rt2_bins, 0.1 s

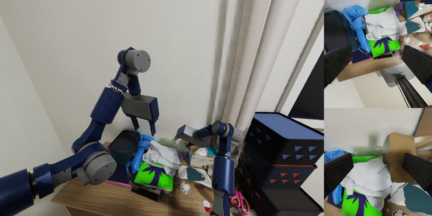R 637 -130 161, 61 26 -74, -12 -90 -42, 86. L 530 77 320, 18 -10 -98, -47 -88 1, 86. Base. Camera 106 0 621, 91 0 -41, 0 -100 1

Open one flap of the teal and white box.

0 128 127 128 129 129 128 0 128 128 128 128 128 128 0 128 128 128
